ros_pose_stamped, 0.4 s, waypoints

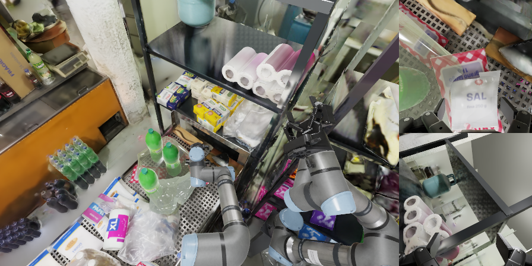R 239 -281 866, 72 -66 19, -41 -19 89, 88. L 593 -195 151, 19 -24 -95, -79 -62 0, 88. Camera 178 274 1341, 38 -45 -81, -76 -65 0
right_pose: {position: {x: 0.2393, y: -0.2807, z: 0.8660}, orientation: {x: 0.622, y: 0.126, z: 0.454, w: 0.626}}
right_gripper: {position: 0.0876}
left_pose: {position: {x: 0.5927, y: -0.1953, z: 0.1512}, orientation: {x: 0.888, y: -0.433, z: 0.139, w: 0.067}}
left_gripper: {position: 0.0876}

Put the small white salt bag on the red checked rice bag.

right_pose: {position: {x: 0.2389, y: -0.2802, z: 0.8660}, orientation: {x: 0.623, y: 0.124, z: 0.455, w: 0.624}}
right_gripper: {position: 0.0872}
left_pose: {position: {x: 0.5538, y: -0.1456, z: 0.2394}, orientation: {x: 0.884, y: -0.440, z: 0.141, w: 0.069}}
